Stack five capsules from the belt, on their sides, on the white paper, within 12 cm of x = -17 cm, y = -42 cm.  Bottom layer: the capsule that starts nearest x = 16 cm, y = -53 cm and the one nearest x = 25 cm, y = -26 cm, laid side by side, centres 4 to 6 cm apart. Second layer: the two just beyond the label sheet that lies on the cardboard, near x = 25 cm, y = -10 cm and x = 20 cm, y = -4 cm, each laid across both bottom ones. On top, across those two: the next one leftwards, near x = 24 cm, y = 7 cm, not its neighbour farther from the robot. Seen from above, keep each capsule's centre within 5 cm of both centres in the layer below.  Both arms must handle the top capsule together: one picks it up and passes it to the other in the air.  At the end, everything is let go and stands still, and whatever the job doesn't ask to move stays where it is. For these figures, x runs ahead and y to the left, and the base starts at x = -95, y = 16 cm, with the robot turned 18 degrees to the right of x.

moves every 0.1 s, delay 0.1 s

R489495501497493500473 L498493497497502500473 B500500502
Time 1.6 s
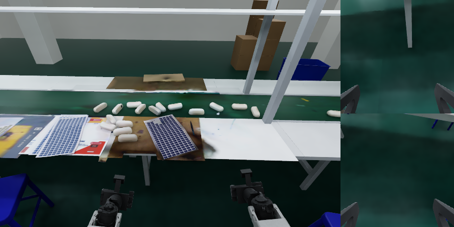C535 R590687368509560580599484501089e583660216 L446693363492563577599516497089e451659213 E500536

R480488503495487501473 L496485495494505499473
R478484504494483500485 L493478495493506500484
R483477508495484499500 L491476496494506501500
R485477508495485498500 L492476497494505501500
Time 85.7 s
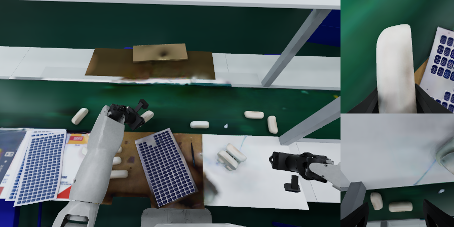C560 R611683299506593536401501515065e669567217 L462698351538587530563499422038e433650227 E500560

R474495501503493500500 L527488490501520500490
R474495500503493500500 L523486494502519500490
R474495500503493500500 L523486495502519500490
R473496500503492501500 L524487493502519500490
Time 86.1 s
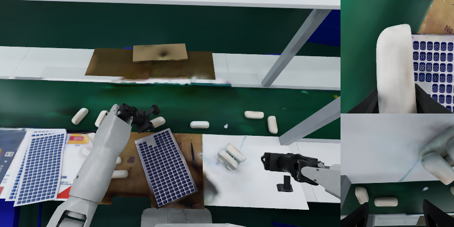C560 R602682299503591541400501506065e668570218 L475697345546587517539497408038e429648229 E500560

R474495501504492501500 L525488492502520501490
R474495501504493501500 L525490492502519500490
R473495500503493501500 L525490492501519500490
R473495500503493501500 L524489493501519500490
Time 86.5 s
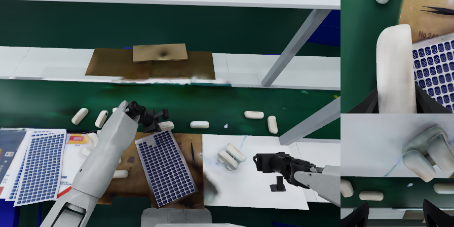C560 R591680300498589546400500495065e667574220 L487695340550587503509498400038e427646235 E500560

R474495500503493500500 L523489493501520500490
R474495500503493500500 L525489493502520500490
R473495501503492501500 L525489493502519500490
R473494501503493501500 L526489492501519500490e497489523
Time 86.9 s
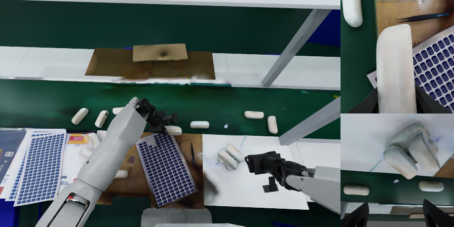C560 R583679300494587549401501486065e666578221 L495693336549587491484498401038e427645241 E500560

R474494501503493501500 L527490492501519500490e497488526
R473494501503493501500 L527488493501520500490
R473494501503493501500e494515501 L524487495502519500490
R474494501503493501500e494515501 L528488494501519499490
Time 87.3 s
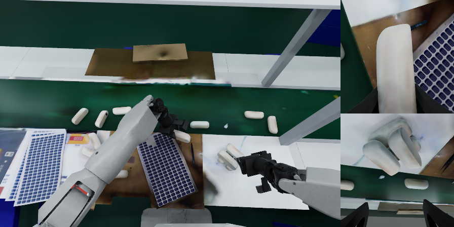C560 R572678301488585552403501476065e664583223 L505692330543587476455498411038e428642249 E500560

R473496498503494502500 L532488491501519499490e506487528
R472500493501494502500 L537488488501520499490e506485530
R472496499502494502500 L532487492501520499490
R473494501502494501500 L529485497502518499490
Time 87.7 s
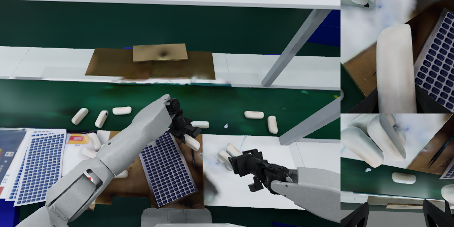C560 R563677301482582554405500469065e661589224 L518691323535587464431498428038e432638258 E500560

R473493501502494501500 L533487492501518499490e514485528
R482495500502496501500 L525490492501512499490e503484524
R485494502502497501500 L522489495501510499490
R485495502501497501500 L518487501502509499490
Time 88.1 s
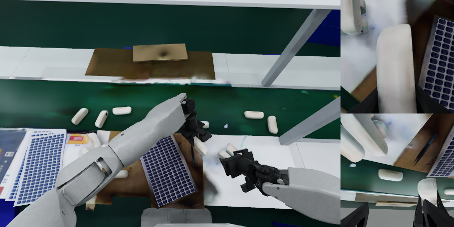C560 R555676300478581554407500463065e659593226 L528689319528586458419498441038e435635266 E500560

R485495502501497501500 L518490497501509500490e507485521
R488495502 L517492495501506499490e500484520
R491496500 L514491498501505499490
R492496500501498500500 L510489504501504499490
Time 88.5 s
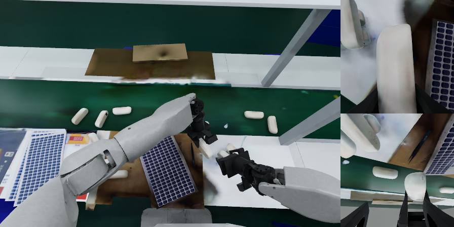C560 R551675300476580554408499461065e658596227 L533688317524587456414498450038e437631272 E500560

R491496501 L510492500501504500490e502487515
R492496501 L512494496500504499490e500485516
R492496501 L511492498501504499490
R494496501501499500500 L508490503
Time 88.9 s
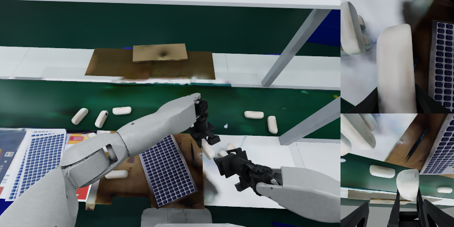C560 R549675301475580555409500459065e657597228 L535688316521587454411497454038e438628276 E500560

R493496501 L508492501501503499490
R494497501501498500500 L510494497500503499490e501486514
R496497500 L508495498e500486513
R498497501 L503492504
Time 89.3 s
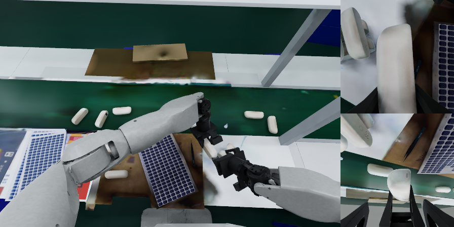C560 R547675301475580555409500458065e656598229 L539688314520586453409498458038e439626279 E500560

R499497500 L501491507
R499497500 L500495502
R499497501 L500497500
R499498501 L500497500
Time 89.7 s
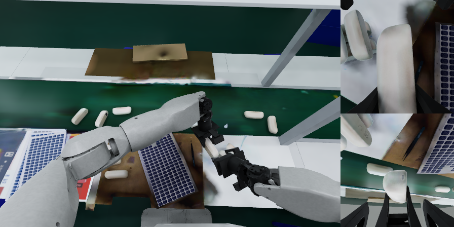C560 R547675301475579555409500458065e656599229 L539686316521586454410499457038e439625280 E500560

R499498500 L500497500
L501497500
L501497500
L501497500
L500498500
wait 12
L501498500
L500498500
R497507506
R495514512
R493517513
R497511510
R498507508
